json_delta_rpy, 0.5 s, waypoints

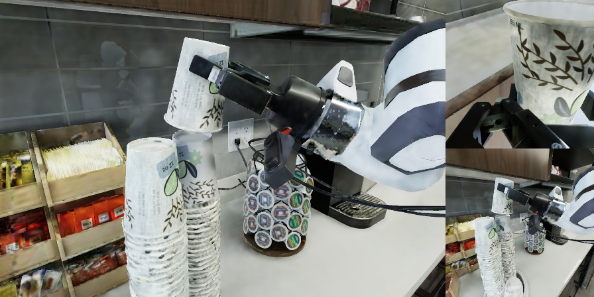R 508 348 528, 57 70 43, -75 66 -8, 68. Camera 179 529 528, 80 -52 -31, -55 -84 -1

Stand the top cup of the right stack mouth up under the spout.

{"arm": {"position": {"x": -27.9, "y": -123.5, "z": -6.1}, "rotation": {"roll": 20.0, "pitch": 26.9, "yaw": 11.7}}}
